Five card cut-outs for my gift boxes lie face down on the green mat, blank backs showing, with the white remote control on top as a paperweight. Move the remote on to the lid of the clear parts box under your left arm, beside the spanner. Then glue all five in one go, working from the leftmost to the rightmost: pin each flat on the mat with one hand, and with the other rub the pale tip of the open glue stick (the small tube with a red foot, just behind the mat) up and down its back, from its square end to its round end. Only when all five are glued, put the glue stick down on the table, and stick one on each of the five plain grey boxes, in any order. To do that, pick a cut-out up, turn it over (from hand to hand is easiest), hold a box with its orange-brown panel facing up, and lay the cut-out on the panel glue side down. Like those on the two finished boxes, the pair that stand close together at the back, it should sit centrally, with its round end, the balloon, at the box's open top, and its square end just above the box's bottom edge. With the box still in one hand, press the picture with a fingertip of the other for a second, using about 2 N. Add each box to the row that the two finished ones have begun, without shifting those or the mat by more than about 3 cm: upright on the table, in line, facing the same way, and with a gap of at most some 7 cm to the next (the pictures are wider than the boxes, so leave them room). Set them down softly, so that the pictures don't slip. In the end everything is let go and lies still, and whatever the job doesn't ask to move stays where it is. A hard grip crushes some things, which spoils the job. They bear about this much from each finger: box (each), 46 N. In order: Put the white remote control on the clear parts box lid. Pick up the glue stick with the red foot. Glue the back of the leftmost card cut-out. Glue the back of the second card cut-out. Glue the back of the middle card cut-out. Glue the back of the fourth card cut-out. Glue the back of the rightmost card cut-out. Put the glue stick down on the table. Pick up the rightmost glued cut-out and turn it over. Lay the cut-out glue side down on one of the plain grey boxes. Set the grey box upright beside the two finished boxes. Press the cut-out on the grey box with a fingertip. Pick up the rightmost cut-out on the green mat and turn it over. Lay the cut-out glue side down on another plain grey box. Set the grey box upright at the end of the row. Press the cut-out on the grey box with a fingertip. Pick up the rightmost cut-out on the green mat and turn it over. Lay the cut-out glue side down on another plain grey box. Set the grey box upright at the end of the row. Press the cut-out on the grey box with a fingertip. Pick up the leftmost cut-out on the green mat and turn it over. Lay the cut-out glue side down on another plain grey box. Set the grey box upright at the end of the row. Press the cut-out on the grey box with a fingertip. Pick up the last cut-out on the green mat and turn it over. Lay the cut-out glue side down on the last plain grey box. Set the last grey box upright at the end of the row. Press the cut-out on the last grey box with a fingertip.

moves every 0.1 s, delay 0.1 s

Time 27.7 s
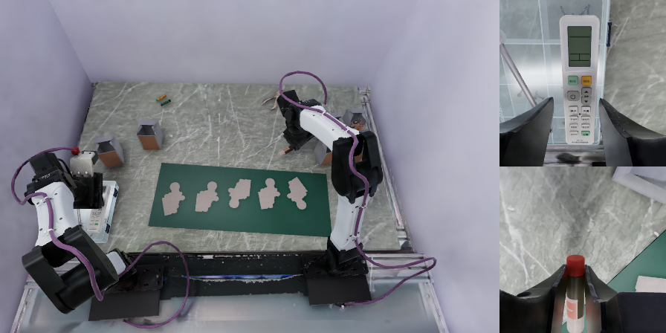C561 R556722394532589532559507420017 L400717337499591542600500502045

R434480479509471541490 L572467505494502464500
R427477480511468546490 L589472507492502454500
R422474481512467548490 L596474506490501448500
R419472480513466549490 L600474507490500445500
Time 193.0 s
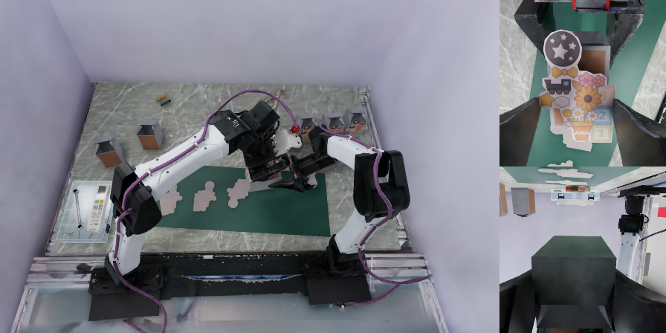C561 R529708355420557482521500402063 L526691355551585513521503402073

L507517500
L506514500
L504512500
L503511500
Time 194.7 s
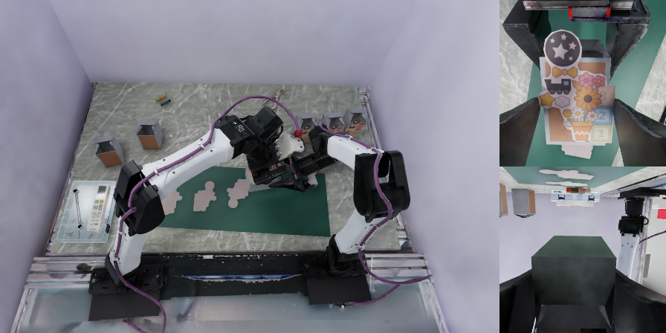C561 R529708355420558483521501402063 L528695355550586513521503402080

hold
L499498499
L499497499
L500497499
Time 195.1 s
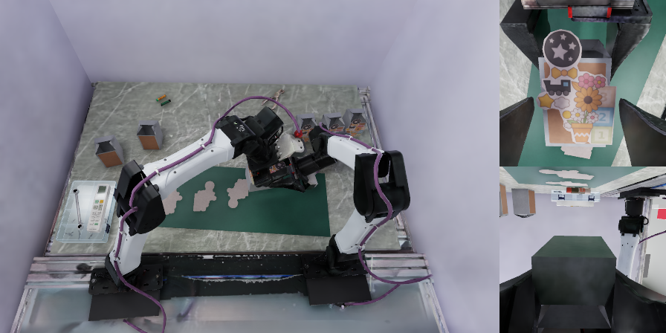C561 R529708355420558483521501402063 L528696355550586513521502402086

L500497500
L501494500
L501492501
L503487501
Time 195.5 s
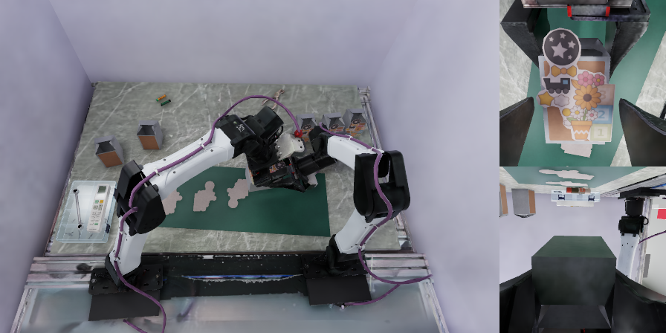C561 R529708355420558483521501402063 L528695355550586513521503402086

L505483501500500499500
L507482500
L507483498
L506488497
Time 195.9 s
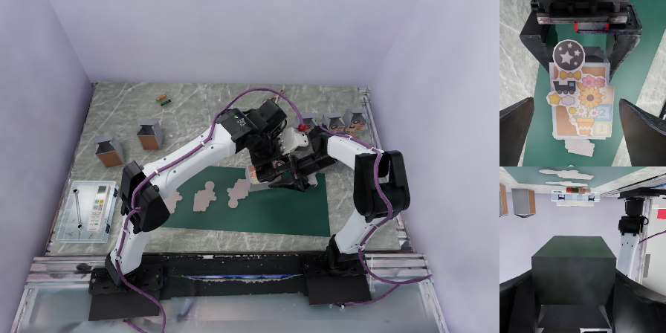C561 R529708355420558483521501402063 L531689356552585514520504402086

L505494496498499502500
L500500496498498503460
L498502497498498502460
L497502498498498501460
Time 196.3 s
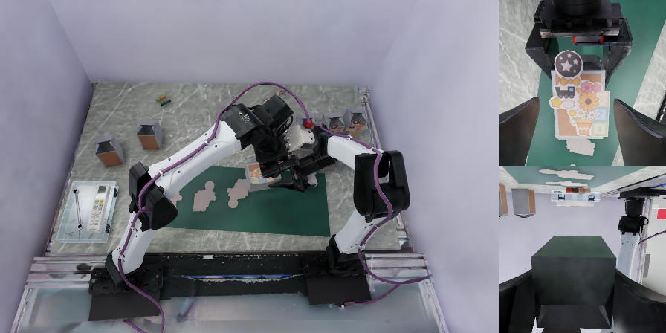C561 R529708355420558483521501402063 L533686356552585514519505402075

L498501499498498500460
L499501500498498500460
L499500500498498500472
L499500500499498500493
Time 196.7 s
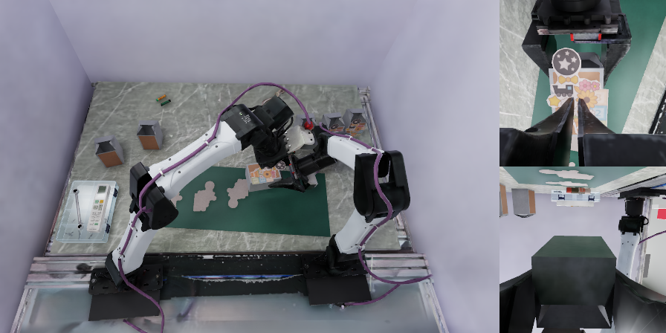C561 R529708355420558483521501402063 L532686355550585513519504402003

hold
hold
hold
hold
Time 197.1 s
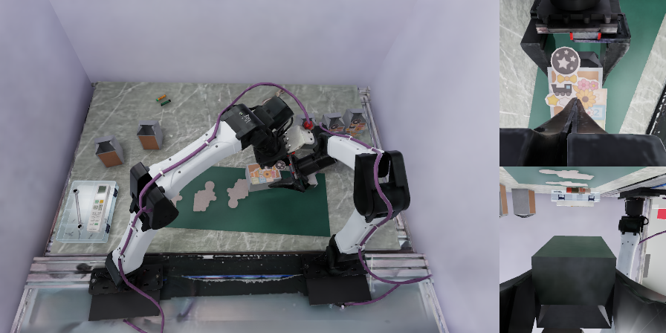C561 R529708355420558483521501402063 L532686355550586513521503402000

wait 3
L500503501
L500505501
L500508501
L501507501
L502504501
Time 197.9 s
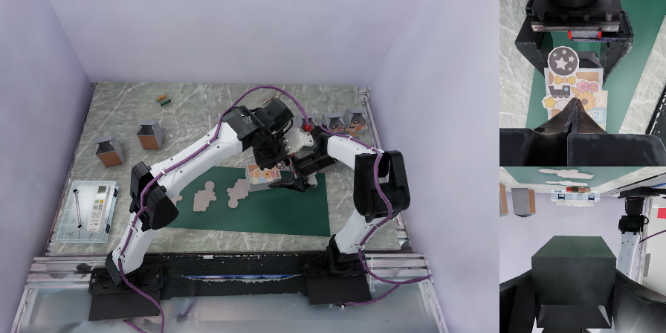C561 R529708355420558483521501402063 L532689355549587512521502402000

L502501502502500498500
L501499502502500497500
L501495501502500497500
L501493500502500497500
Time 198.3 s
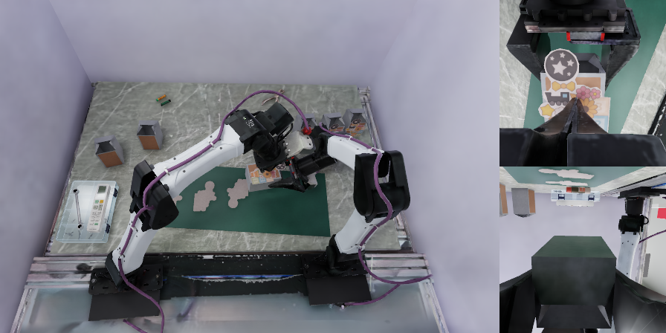C561 R529708355420558483521501402063 L532693355548587512521501402000

L501490500502500497500
L500490500502500497500
L500491500502500497500
L500491500502500497500
L500491500502500497500
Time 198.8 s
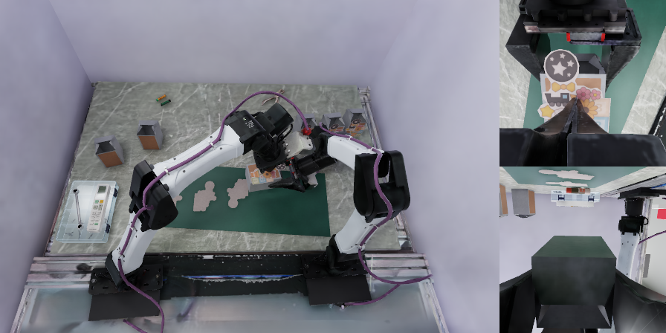C561 R529708355420558483522501402063 L532693355548587512521502402000

L501491500
L500493500
L500496499
hold
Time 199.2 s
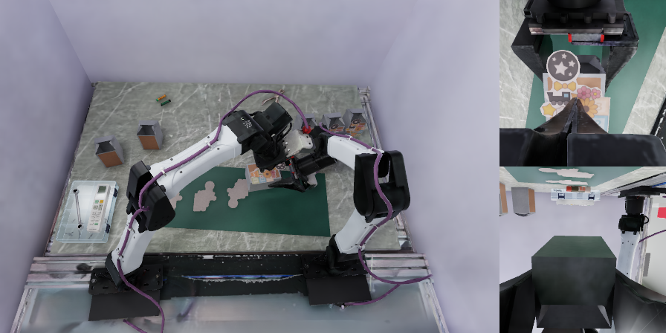C561 R529708355420557483521501402063 L533691355550585513521503402000

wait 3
L500503499
L500504500
L500505500
L500505500
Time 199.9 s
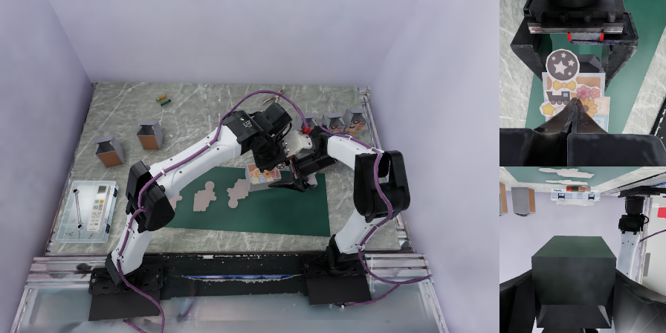C561 R529708355420557483521501402063 L532692355550586513521503402000

L501505500
L501504500
L501505501
L501507501
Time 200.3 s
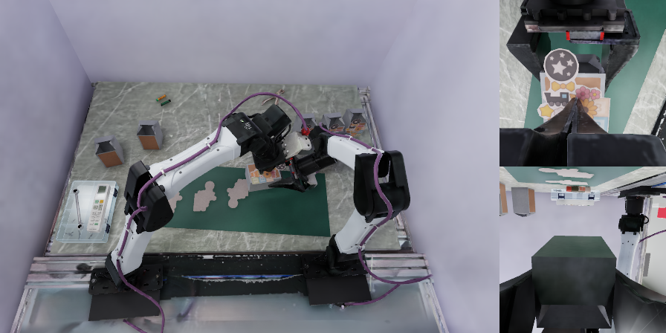C561 R529708355420557483521501402063 L532693355550585513521503402000

L502509501
L502511501
L500500500
L500500500500500500500
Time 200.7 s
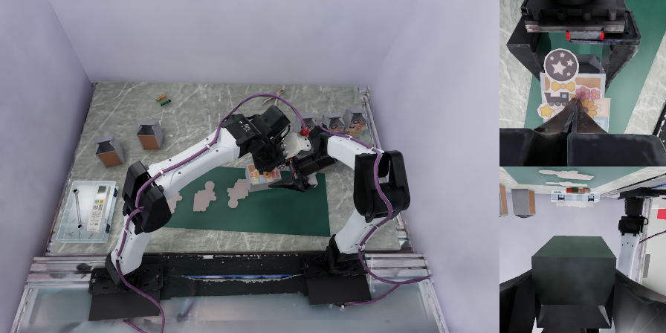C561 R529708355420558483522501402063 L532694355551585514522503402000

hold
hold
hold
L500501500
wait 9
L500502500
hold
hold
hold
hold
hold
hold
hold
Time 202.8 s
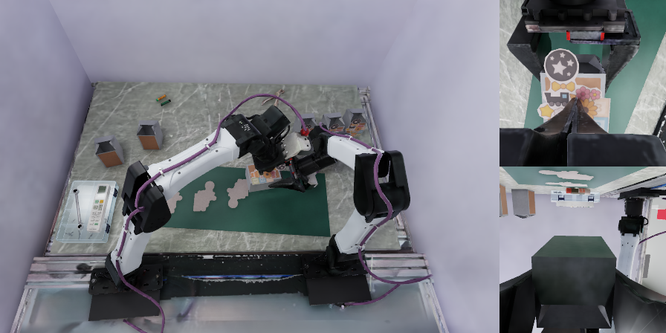C561 R529708355420558483522501402063 L532694355551585514522503402000

hold
hold
hold
hold
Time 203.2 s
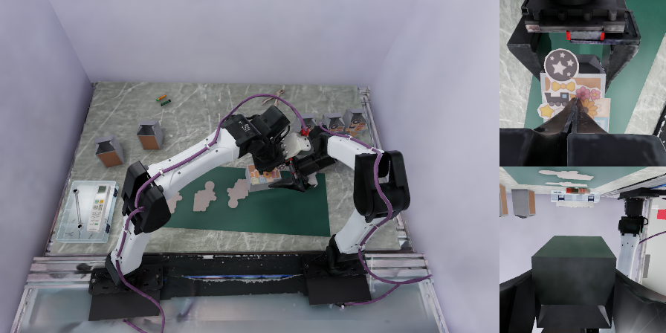C561 R529708355420558483522501402063 L532694355551585514522503402000

hold
hold
hold
hold
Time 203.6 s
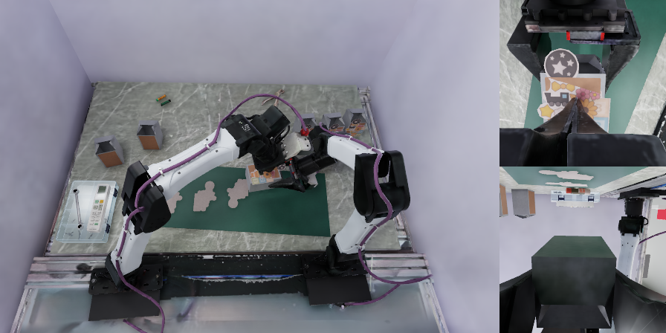C561 R529708355420558483522501402063 L532694355551585514522503402000

hold
hold
L500492501
L500483502
L500476501
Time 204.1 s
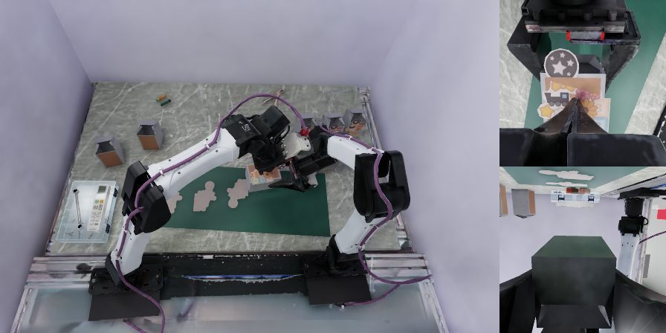C561 R529708355420558483522501402063 L532694355551585514522503402000

R501503500 L501475499499501502500
R502506500500500496490 L499488497498501503500
R502506500500500496490 L497499496497501504500
R500506502504497494490 L492504496497501505500
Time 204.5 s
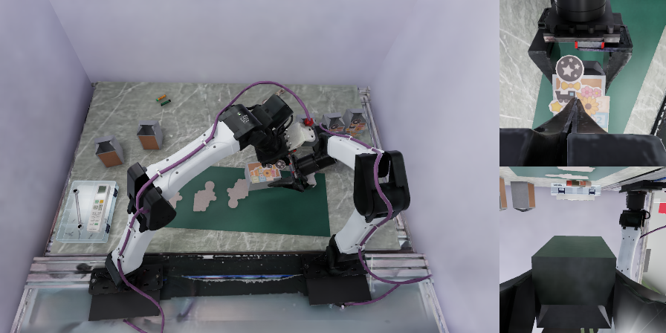C561 R529706355418555483521501402063 L534684356553583516522505403000

R497506504508494491490 L492499496497501504500
R491506509516487486490 L488491497498500502500
R486507512522482481490 L484483497498499501500
R486510518529477476490 L470481497495493499540
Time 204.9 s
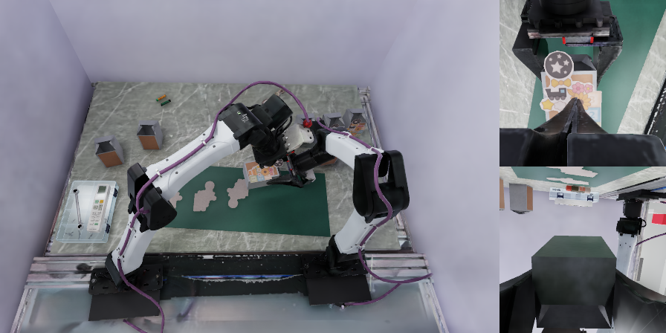C561 R527705357422561484527509404063 L531685354550585514522503402000

R488516522532474472490 L458476498493487496540
R495521528534473469490 L441477498488478492540
R500523533535472467490 L433478498485471488540
R507523538536472466490 L432483499483466485540
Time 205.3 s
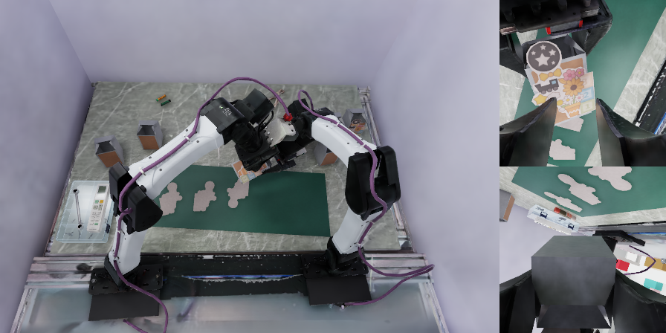C561 R520703364440579490553531421062 L516684355547588513536495407048

R512522542537471466490 L434489502482463483532
R518521547538471466490 L437494503481463483511
R523519551539471465490 L438496503480463483505
R528517556540471465490 L438495503480463483500
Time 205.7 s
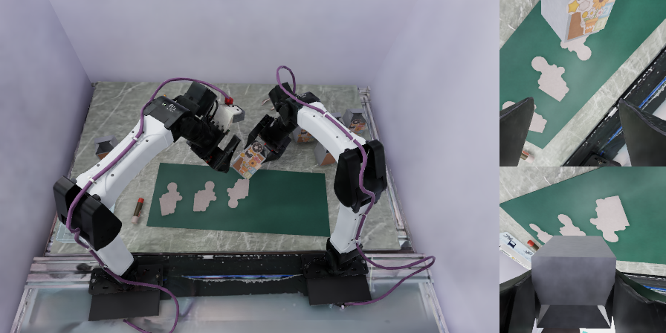C561 R519705375462592507580536452062 L490683356549585518568476431086

R531514562541470465490 L438495501480463483500
R535512568542470467490 L443495499482466484500
R537509574542471468490 L449495498483470485500
R539510575537476472490 L464495495485478487500
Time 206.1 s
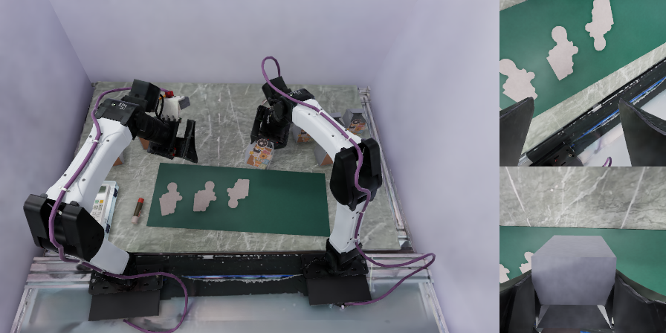C561 R525707385479594528595526484062 L469684359550583524584459465086

R542514572532481475490 L476495493487484489500
R544517567523488481490 L492495491491492491500
R542521562516494486490 L502495490494498493500
R532520549511497490490 L506494491496500494500
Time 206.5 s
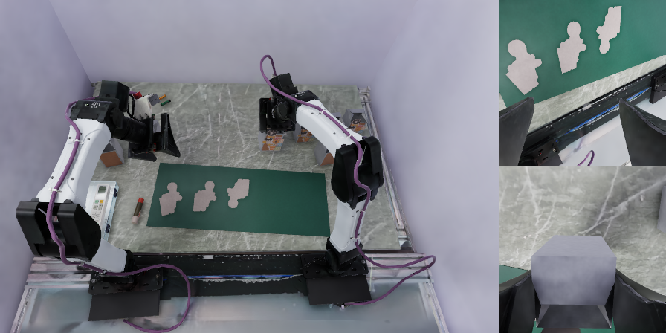C561 R536709404487585551599508512062 L456685360551582527586450490086

R523516540509498492490 L506493492497501495500
R512505530509499495490 L506494493497501496500
R506498525509499496490 L506494493498501496500
R504497522508500497490 L505494494498501497500
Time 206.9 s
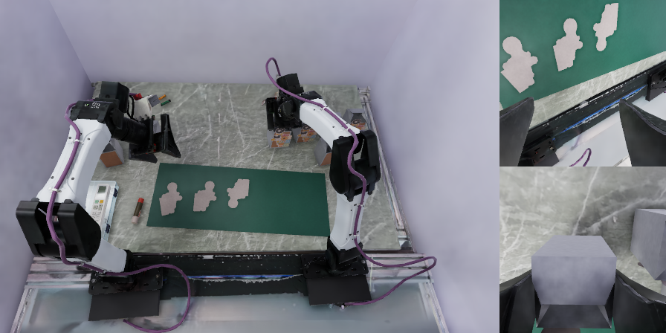C561 R542714410490585552599502516063 L457685359553581525585448490086

R504498520507501497490 L503495496
R505499519507502498490 L502496498
R505501518506502498490 L501496500
R505502516505502498490 L500496502
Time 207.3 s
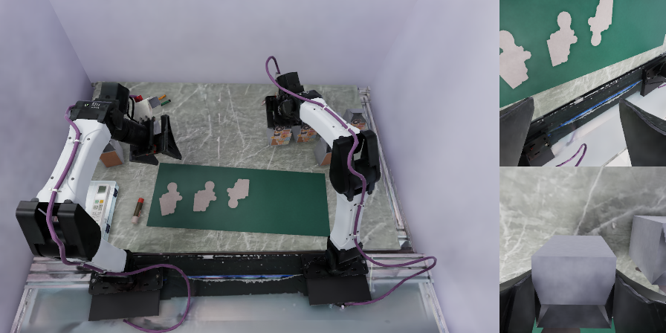C561 R542713412489584554599502517063 L458684357555581523584446492086

R505501512504502497490 L500497503
R504498508503502498490 L500497503
R502496504 L500498502
R501497501 L500499502
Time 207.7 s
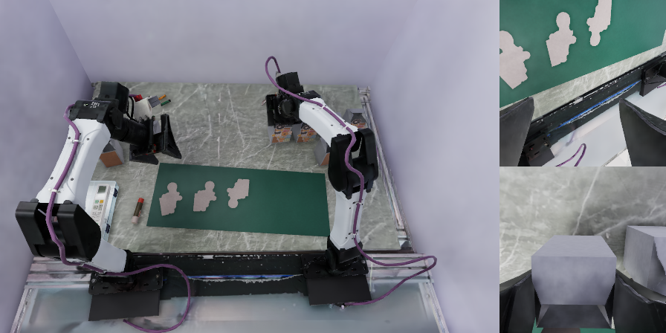C561 R543714415492582557599499515063 L458684358555580523583446491086

hold
R500500498
R500500498
R500500498
R500500498
R500500498
R500500498
R500500498
R500500498
R500500498
R500500498
R500500498
R500500498
R500500498
R500503499
R500507501
R500512503
R501516504
R501520505
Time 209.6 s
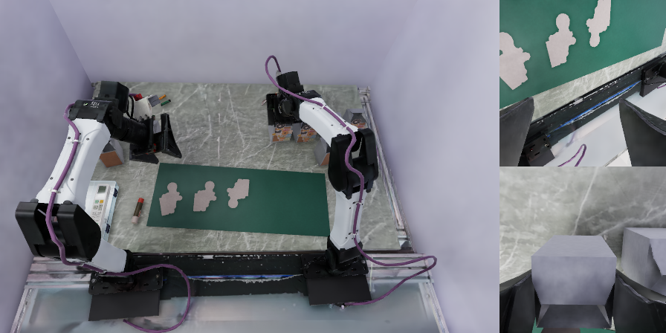C561 R543714416492581558599499515063 L458683358555580524583446491086

R500521504
R499524503
R499524503
R499525502
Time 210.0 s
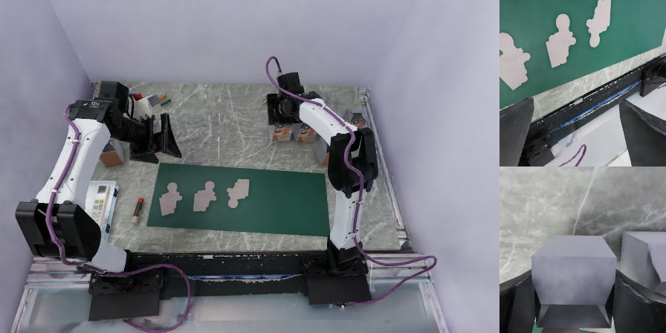C561 R544716417493581558599499514063 L458683358555580524583446491086

R499523502
R499521501
R499520501
R499518501
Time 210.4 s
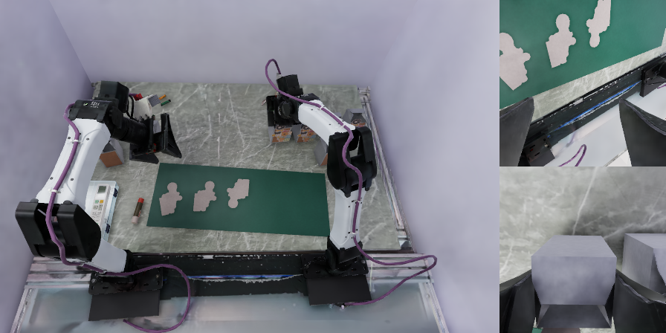C561 R544718417493581558599499514063 L458683358555580524583446491086

R500518500
R500517500
R499516499
R499516500
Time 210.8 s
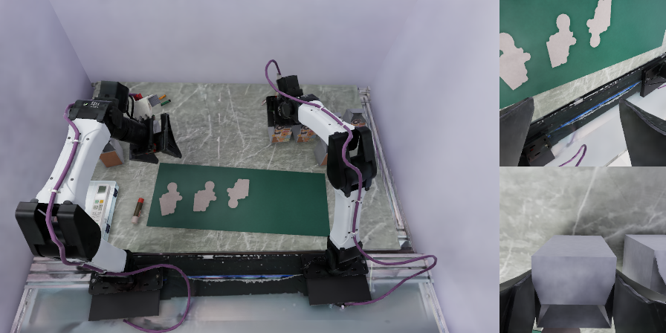C561 R544719418493581559599499514063 L458683358555580524584446491086

R499516499
R499514499
R500510499
R499502501
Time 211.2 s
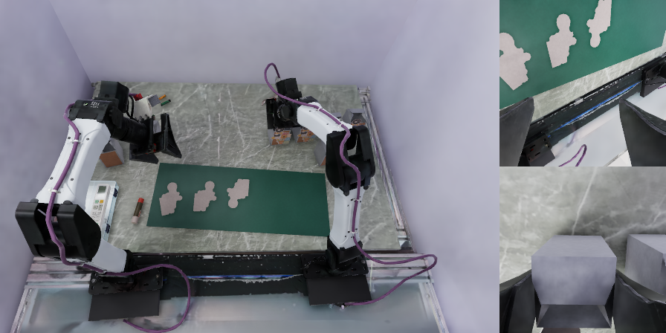C561 R544722417493582557599499514063 L458683358555580524584446491086

hold
hold
hold
R500500500500500499524
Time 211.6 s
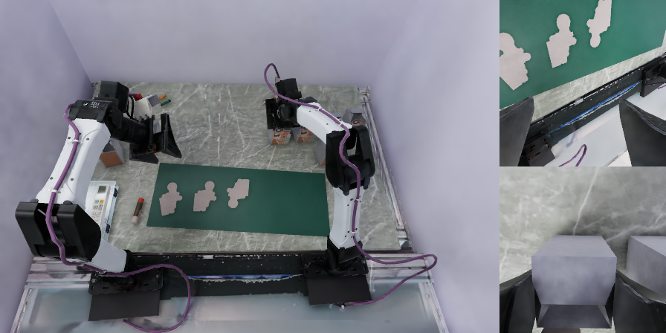C561 R544722418492581557599499515063 L458683358555580524584446491086

R500500500500501500524
R500500500500501500520
hold
hold
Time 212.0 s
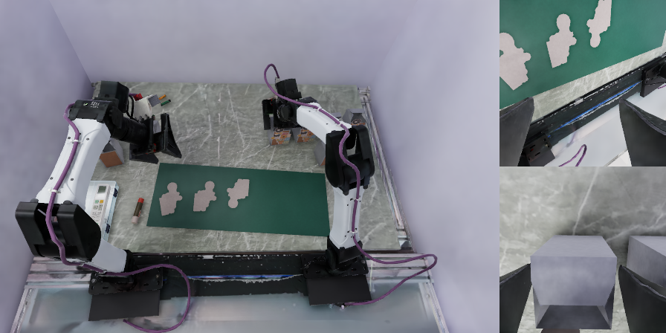C561 R544723418492582557599499515085 L458683358555580524584446491086

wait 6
R501495497
R501491494
R502482488
R503473482
R504462475
R505452471
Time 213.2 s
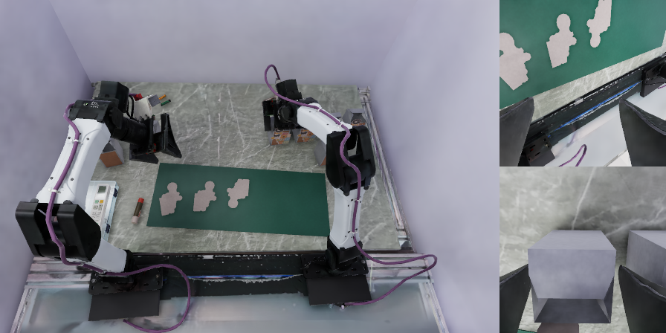C561 R544722415493582556599499514085 L458683358555580524584446491086

R504451467
R502457463499501500500
R494472455495506500500
R488485450492510501500
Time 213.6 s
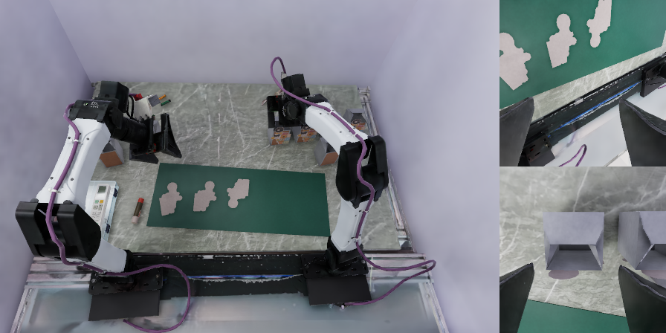C561 R545709410492580559599500514085 L458683358555580524584446491086

R476503441487519502500
R469515436483526504500
R463523432481534505500
R462529430479539506500
